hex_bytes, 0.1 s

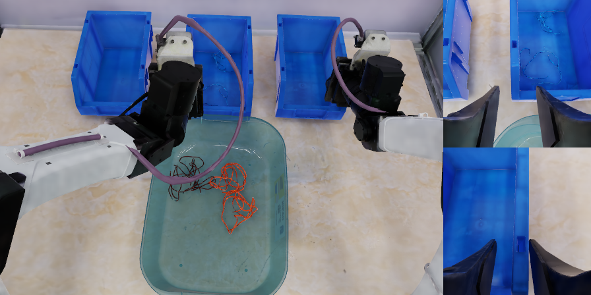R 283 648 540, -3 38 92, 100 6 1, 38. L -61 587 462, 5 36 93, 100 -4 -4, 40. Camera 725, 3 87 49, 100 -3 0

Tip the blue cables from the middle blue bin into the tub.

8008008007F780B8038997C87ED8968037F48088A4
